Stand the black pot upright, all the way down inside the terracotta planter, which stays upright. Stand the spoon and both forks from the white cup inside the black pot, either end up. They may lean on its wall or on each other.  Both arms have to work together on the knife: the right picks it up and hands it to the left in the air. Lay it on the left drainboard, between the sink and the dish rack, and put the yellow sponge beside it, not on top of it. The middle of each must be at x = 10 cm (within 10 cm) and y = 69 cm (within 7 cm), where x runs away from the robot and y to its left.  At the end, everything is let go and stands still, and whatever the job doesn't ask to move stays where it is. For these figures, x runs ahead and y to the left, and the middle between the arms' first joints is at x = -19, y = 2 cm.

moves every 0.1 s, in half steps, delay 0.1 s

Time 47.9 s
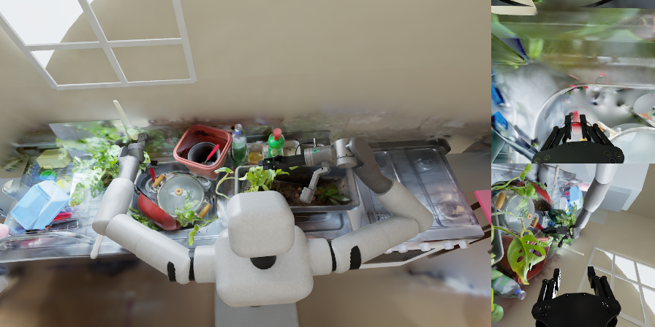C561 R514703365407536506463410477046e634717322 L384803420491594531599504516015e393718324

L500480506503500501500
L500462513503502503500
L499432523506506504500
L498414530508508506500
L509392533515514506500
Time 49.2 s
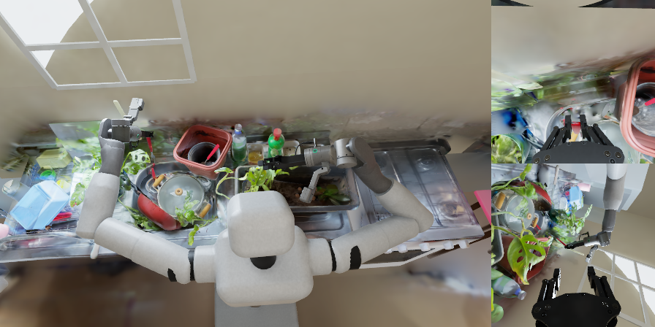C561 R514703365407536506463410477046e634717322 L398745431504582557600499493015e390704317

L557372519517506488500
L574386519513504489500
L589396520513504489500
L612438519508504493500
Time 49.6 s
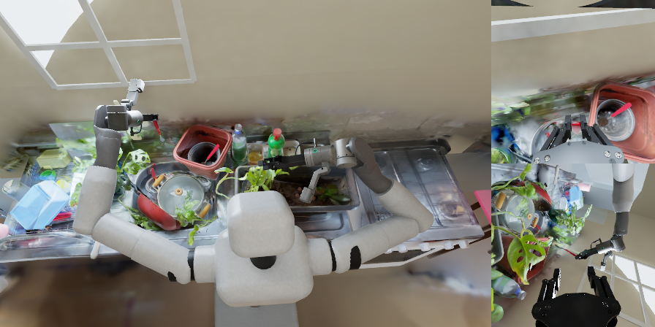C561 R514703365407536506463410477046e634717322 L412721434515574565599490490015e392695318

L627472518503502495500
L622530516496502501500
L609566516496500506500
L582608512494498506500
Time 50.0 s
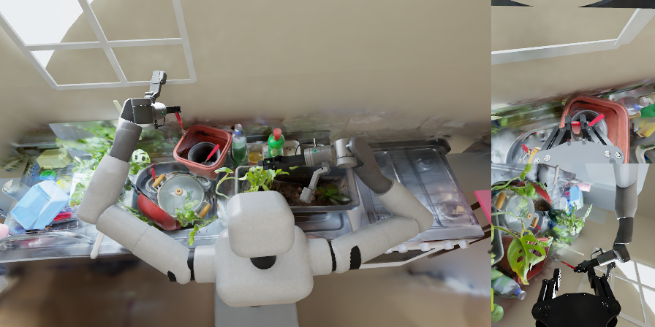C561 R514703365407536506463410477046e634717322 L435718439517573567599487489015e397691324

L561628511492500507500
L537642509492498509500
L532642508494498508500e509564533
L523634505494498506500e508570529
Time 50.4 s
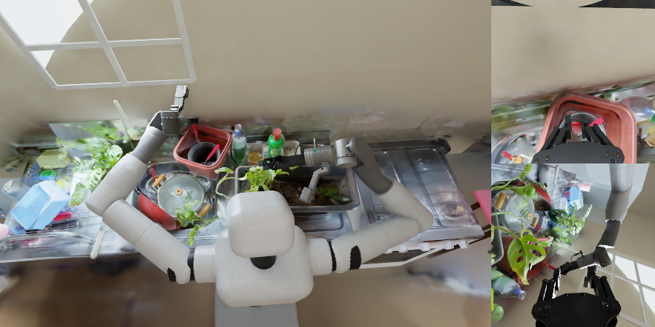C561 R514703365407536506463410477046e634717322 L446742442511575565599492492015e399696330

L523622505494500502500
L513602506
L504594505
L497570503
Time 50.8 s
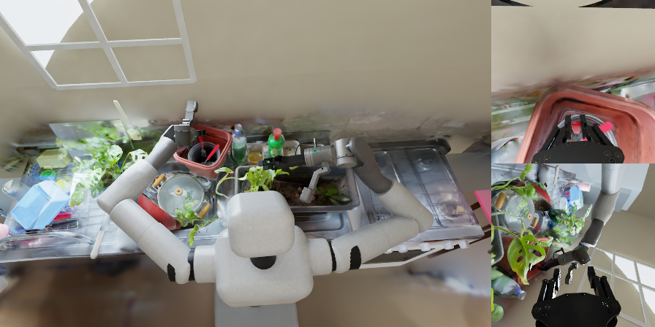C561 R514703365407536506463410477046e634717322 L449764443510577563599494492015e401706335

L498552501e504532505
L499524503e501524504
L502510499
hold
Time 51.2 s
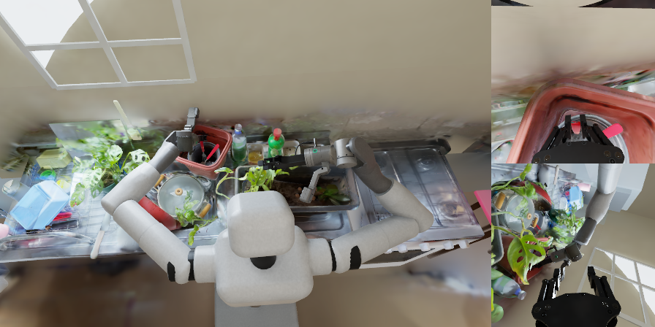C561 R514703365407536506463410477046e634717322 L448773444510577563599494492015e401711335

hold
hold
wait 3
L500502500500500500514
L500500500500500500509
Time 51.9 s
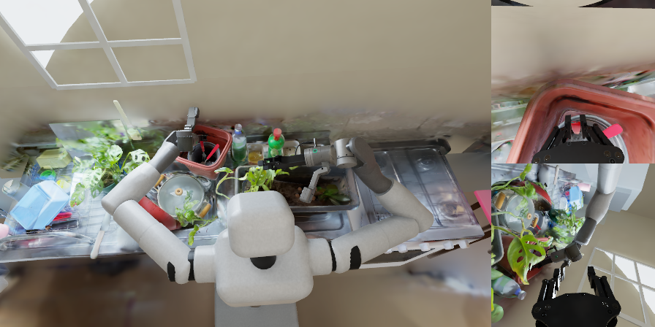C561 R514703365407536506463410477046e634717322 L449772444510577563600494492016e401711335

L500500500500500500506
hold
hold
hold
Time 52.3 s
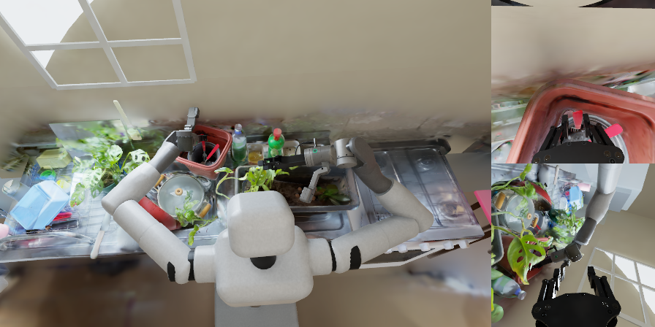C561 R514703365407536506463410477046e634717322 L449773444510577563600494492024e401711335

L499478492
L497454484
L490412470500498500500
L486388458
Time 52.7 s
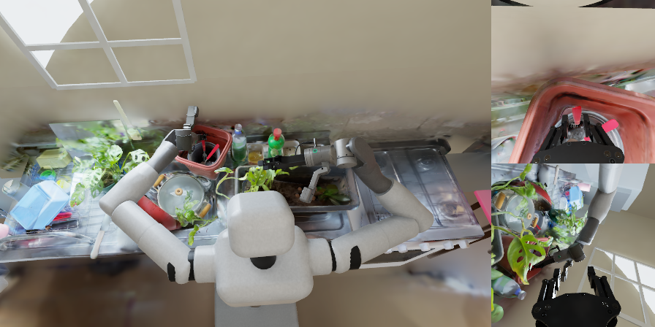C561 R514703365407536506463410477046e634717322 L448767441509578562600494492024e400709333

L452398457501496502500e467490454
L418426456e462504443
L389468459497496497500
L380488465
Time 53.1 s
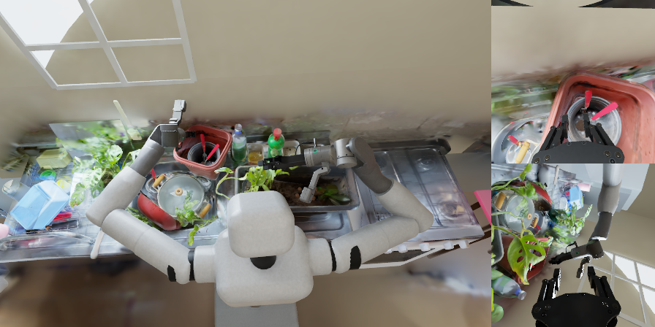C561 R514703365407536506463410477046e634717322 L437751432507579561600495494024e394707324

L374518471493496498507
L380542469487496498507
L392572469479494501513
L401586470476492504509
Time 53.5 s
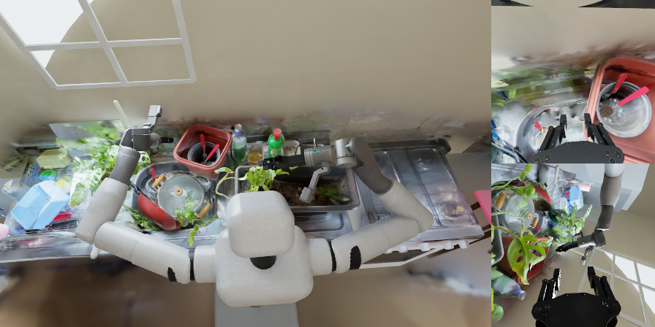C561 R514703365407536506463410477046e634717322 L413755426507583556600494495031e388709315

L416600469474492505514
L423606471472490505510
L430612473470490506516
L432614474470490506511
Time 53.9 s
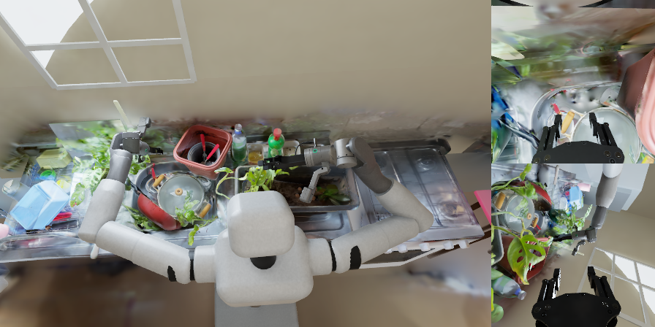C561 R514703365407536506463410477046e634717322 L396774420501591540600498502047e389711316

L459570484482494504507
L485526492494496500500
hold
hold
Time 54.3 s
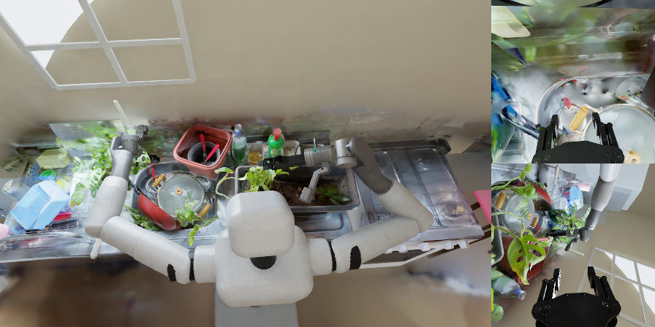C561 R514703365407536506463410477046e634717322 L389786418498595531600500505056e391713321

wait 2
L479534507500486500494
L456568515500470500494
L467592507498464501488
L488594502498464501488
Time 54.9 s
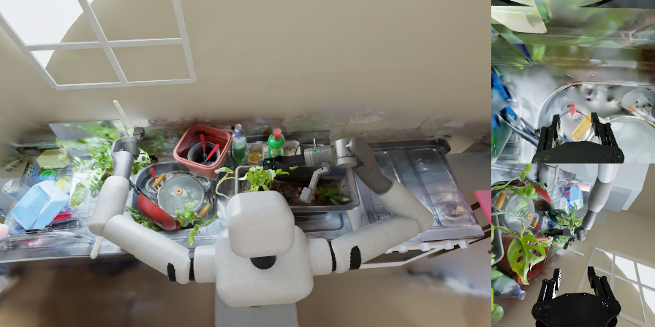C561 R514703365407536506463410477046e634717322 L385794420494595531598499519050e393716323

L501580496498482501488
L500562494498496501488
L497542492498500501488
L500532494498500501491
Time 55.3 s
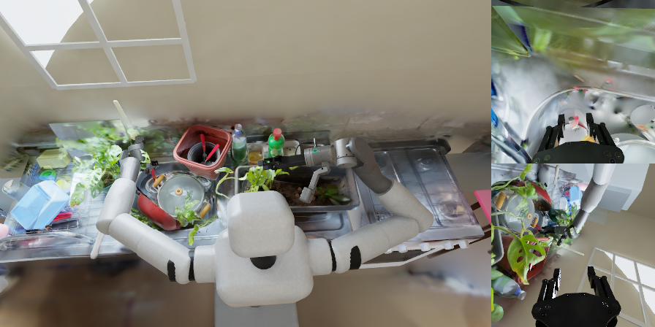C561 R514703365407536506463410477046e634717322 L384808420491595530595500531033e395721326

L499516498500500500488
L499506498500500500488
L499500498500500500488
L499500498498500501489
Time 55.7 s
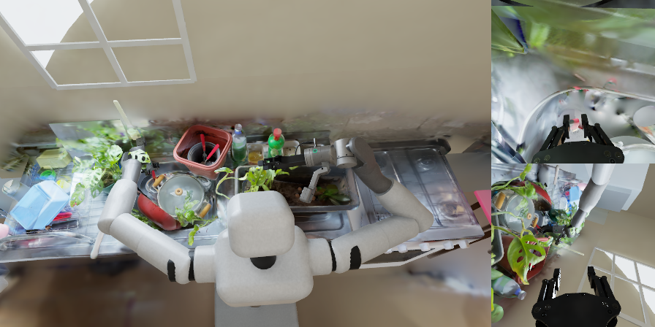C561 R514703365407536506463410477046e634717322 L384811420491595530595500531018e395722326

L500502500500500500491
L501500502500500500493
L500500500500500500494
L499500498500500500495
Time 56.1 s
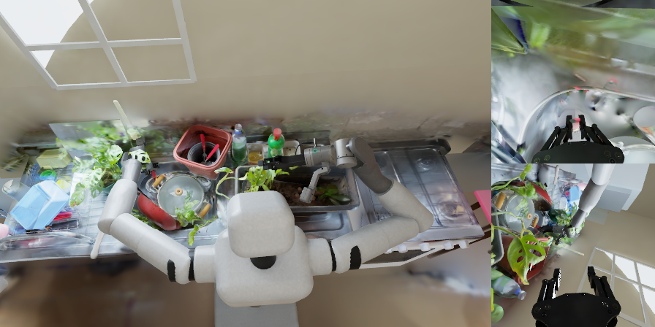C561 R514703365407536506463410477046e634717322 L384811420490595529595500531011e395722326

L500500500500500500504
hold
hold
hold
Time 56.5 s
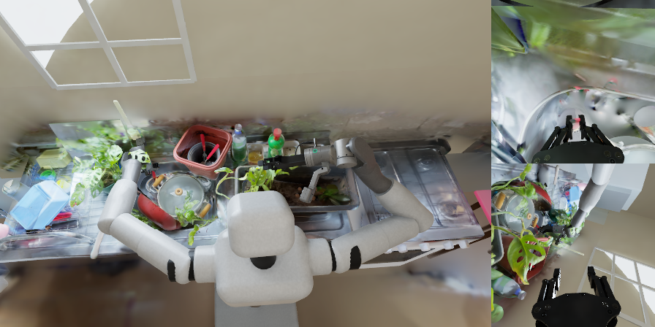C561 R514703365407536506463410477046e634717322 L384811420490595529595500531011e395722326

hold
L501488504500504500500
L501478508500508500500
L502454518504514501500
L499436523505518503500
L498420526507522502500
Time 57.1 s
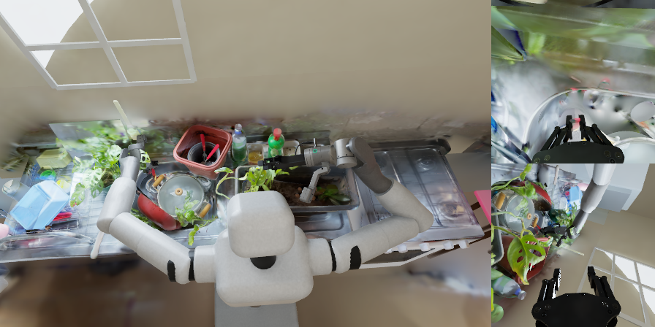C561 R514703365407536506463410477046e634717322 L384805422493595531597500523011e395720327

L499414528510522503500
L498406526512524504500
L505400526515528506500
L513384521520532502500
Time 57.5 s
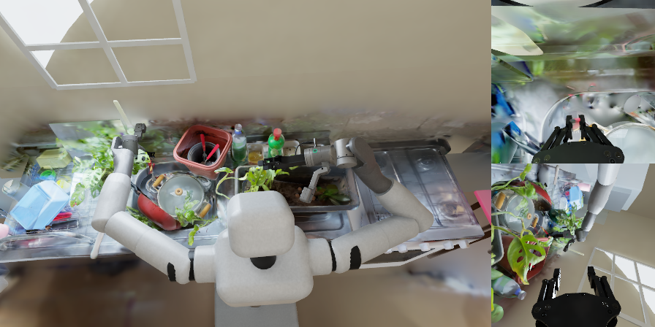C561 R514703365407536506463410477046e634717322 L385788427496593538600502506011e394713325

L523374518522534501500
L535368511517536501500
L551370508513540500500
L560372503509542501500
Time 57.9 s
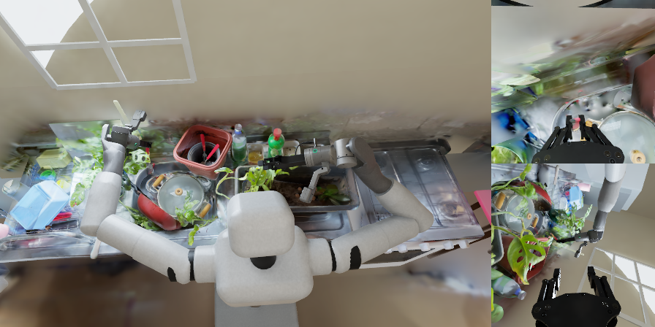C561 R514703365407536506463410477046e634717322 L391764429507588547598503480011e391705320

L562376502507542502500
L570376502505544503500
L566376503505542503500
L574382500505538503500
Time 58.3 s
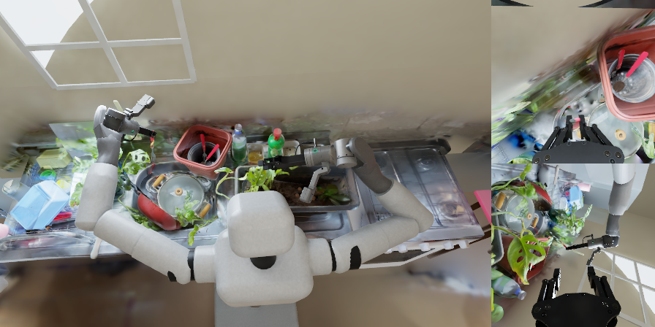C561 R514703365407536506463410477046e634717322 L405741429522586545587504450011e394694321

L580390498503534503500
L596408497501528504500
L606420496501522502500
L621454490500516500500
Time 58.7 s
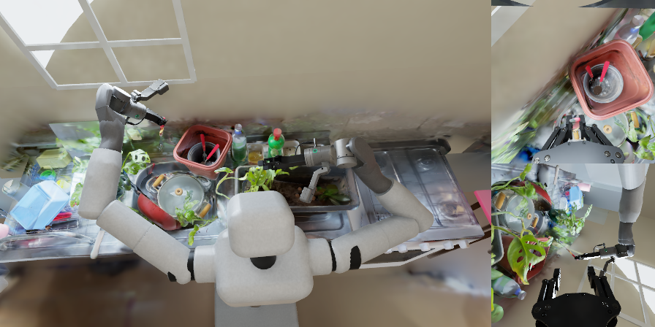C561 R514703365407536506463410477046e634717322 L423721428531586540573505432011e400683325

L629480488500510500500
L625528483503522497500
L618560481508534491500
L587600477508544487500
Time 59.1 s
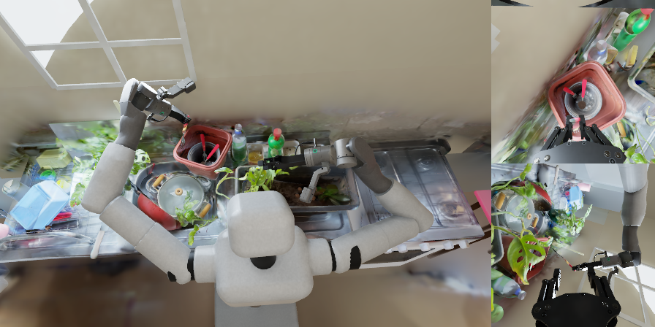C561 R514703365407536506463410477046e634717322 L448720426537585538564506423011e403682327

L568616477512552485500
L550628479514552485500
L547630478513552483500e481584506
L533622480508540487500e489578510
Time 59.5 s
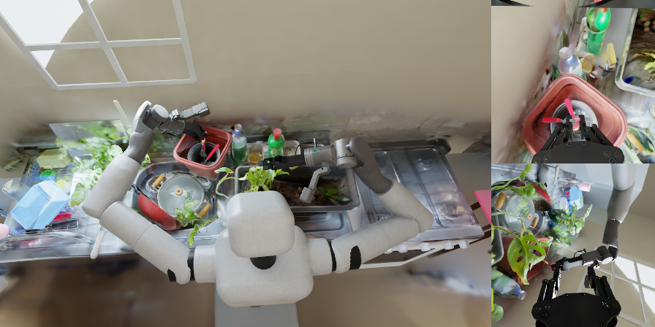C561 R514703365407536506463410477046e634717322 L462741422558576528533510406011e398694328

L528614482505528490500
L516596490503512495500
L508588493
L506564494
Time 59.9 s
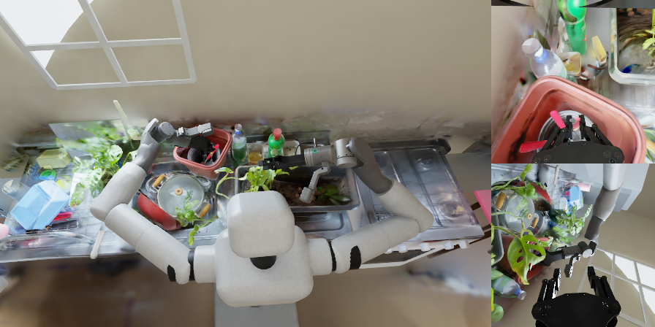C561 R514703365407536506463410477046e634717322 L467760420567572521518513402011e397705330

L504546494
L503522497
L501510497e497514499
Le497512499
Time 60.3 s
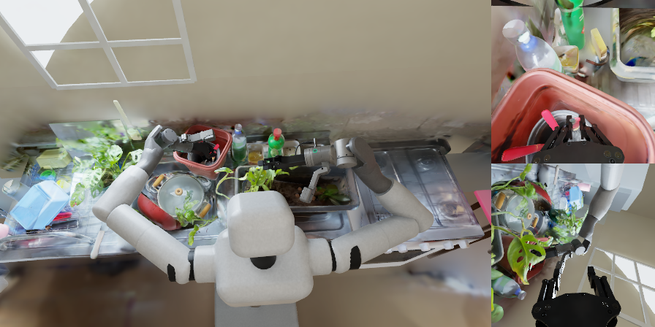C561 R514703365407536506463410477046e634717322 L468770419566572521518512402011e397709330

hold
hold
hold
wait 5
L500500500500502500514
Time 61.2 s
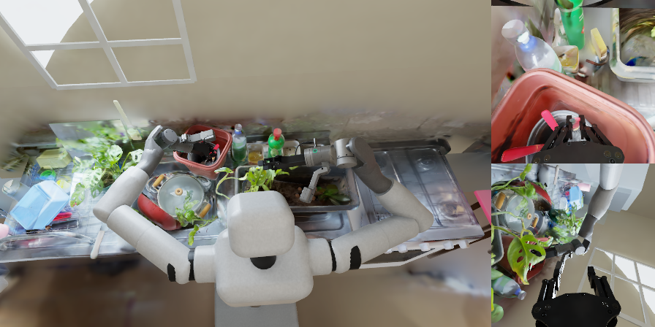C561 R514703365407536506463410477046e634717322 L468770419567572521518512402011e397710330

L500500500500502500513
L499500503502500499510
hold
hold
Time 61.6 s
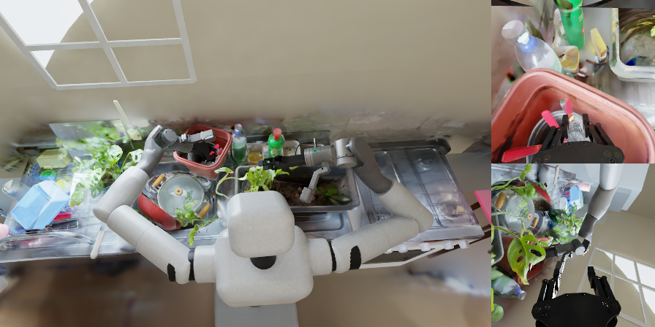C561 R514703365407536506463410477046e634717322 L468770419567572521517512402023e397710330

hold
hold
L493478498
L485456494
L496412489
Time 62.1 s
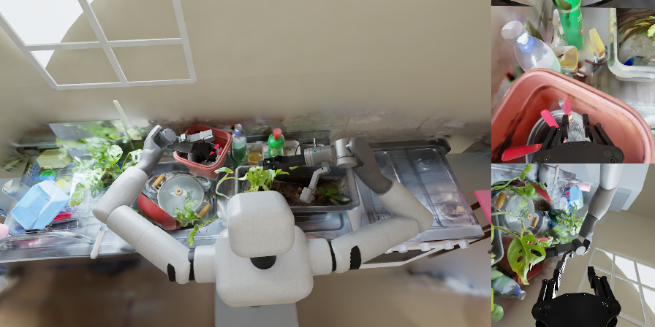C561 R514703365407536506463410477046e634717322 L467768418567572520517512402023e397709329

L509386478501500502500
L550392473499506504500
L581414470500508506500
L612468481495514510500e541490554
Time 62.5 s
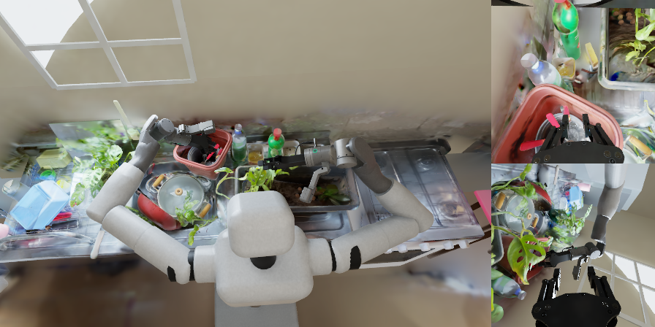C561 R514703365407536506463410477046e634717322 L472750414565574518516511402023e397703329

L621508497493518511500e566500577
L623546507489520510500
L610560513487518513500
L598572515489516512508
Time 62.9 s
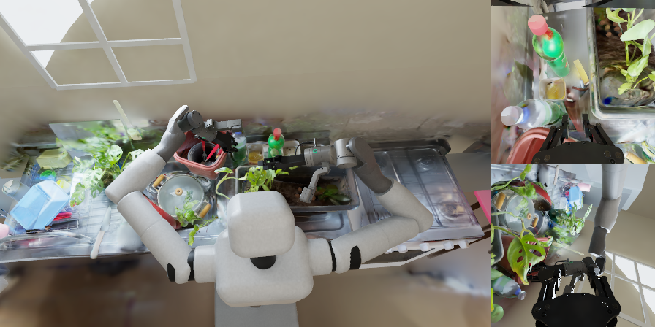C561 R514703365407536506463410477046e634717322 L495752413561579507503506400023e410702342

L589578514491514510508
L562584509494508506525
L544588504497504503521
L520556502498500501513
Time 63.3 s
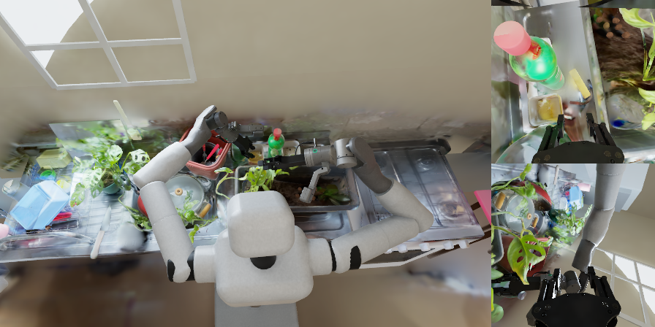C561 R514703365407536506463410477046e634717322 L511767416556583498494501400042e425705353

L508522497
hold
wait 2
L507512508500494500500
L515524514500488500500
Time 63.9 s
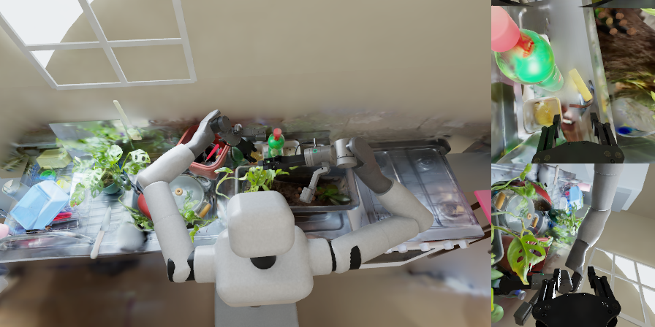C561 R514703365407536506463410477046e634717322 L512772416556583498495501400049e427709354

L531544517499480498500
L541556520499474496500
L545560508493478492500
L549556500490486489500
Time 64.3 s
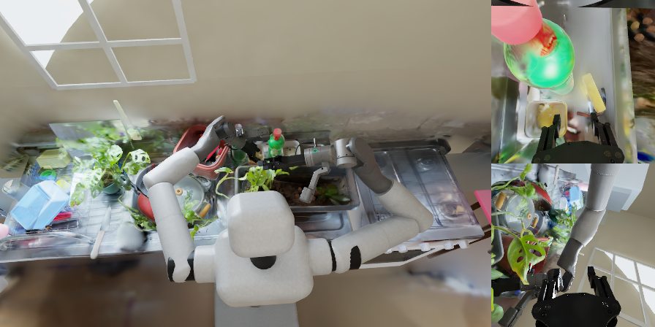C561 R514703365407536506463410477046e634717322 L518781420557582506510501401049e430714355

L546544486486500484500
L548532473482512477500
L537526473483512482500
L530528477488510489500
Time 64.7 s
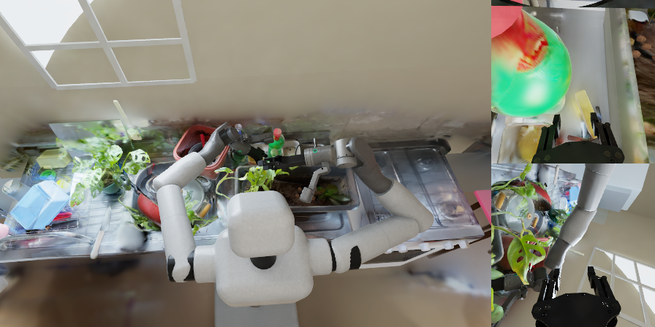C561 R514703365407536506463410477046e634717322 L528789417567574497508489401049e435722356

L523528482495508497500e522526501
L514532487501502504500e512522498
L515528489504500505500
L513526487504502505500
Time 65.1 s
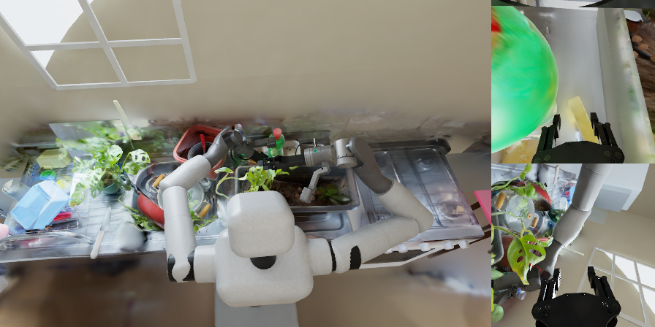C561 R514703365407536506463410477046e634717322 L532794414568573493504487401049e439727356

L513528487503502508500
L513530487503502508500
L509520490502502506460
L503510495501502502460
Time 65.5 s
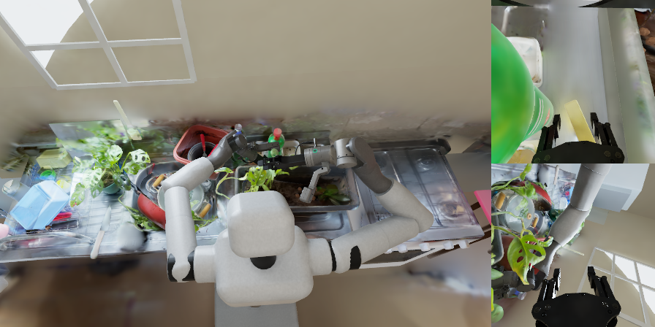C561 R514703365407536506463410477046e634717322 L534799412564576494504489401044e441728357

L501502497500500500471
L501502497500500500490
hold
hold
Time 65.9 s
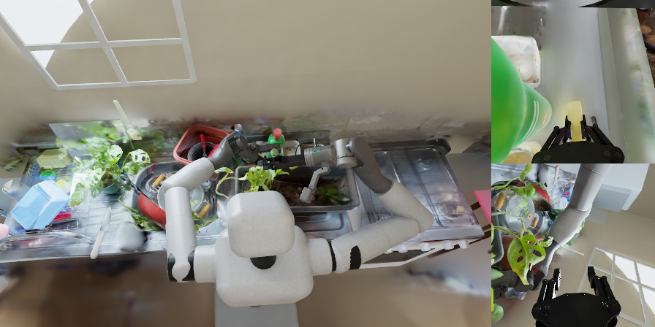C561 R514703365407536506463410477046e634717322 L534800412564577494504489401013e441728356

hold
L500500500500500500505
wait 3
L495490504499500496500
L492480507496500493500
L477458518499500492500
L465440529503502490500
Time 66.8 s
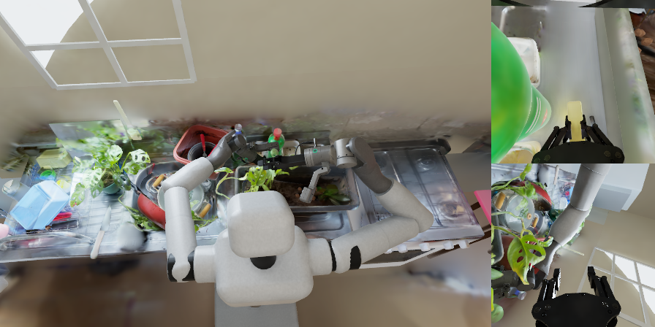C561 R514703365407536506463410477046e634717322 L533797412566574493503487401013e440727356

L445422542523506507500
L432414548540512524500
L431394526537510521500
L430386500528504514500e423446473
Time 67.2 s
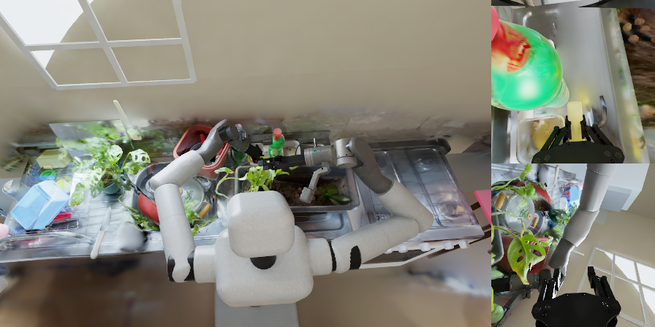C561 R514703365407536506463410477046e634717322 L522783419561579502498504400013e432718355

L433382478518500504500e418462463
L447378461509498497500
L444382454504494494500
L440386448502492493500
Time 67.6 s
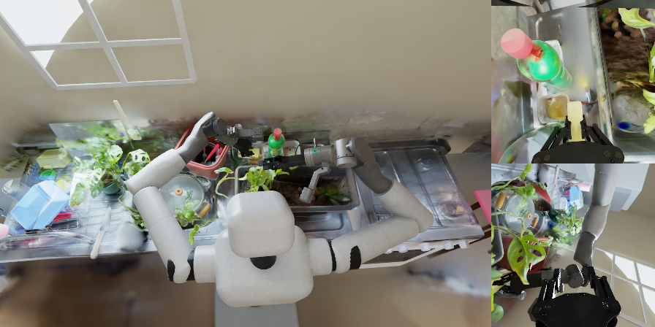C561 R514703365407536506463410477046e634717322 L508760414558581511499514401013e416709348

L428398444499486490500
L417410444497482486500
L401432445496474482500e415520404
L392448444494468481500e418532390
